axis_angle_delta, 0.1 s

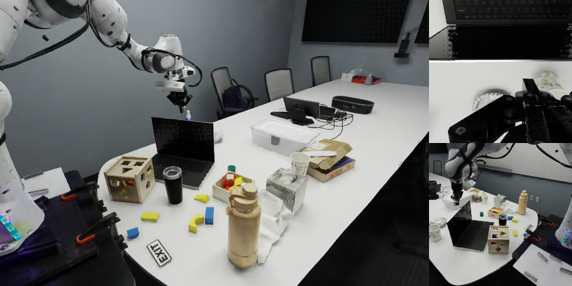R 700 292 281, 16 11 -98, -51 86 1, 0. Camera 118 -656 629, 58 69 -44, 76 -64 -2

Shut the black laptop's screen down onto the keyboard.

position: 1.6 1.4 -1.3; rotation: -0.28 -0.34 0.90 0.9; gripper: 0.0
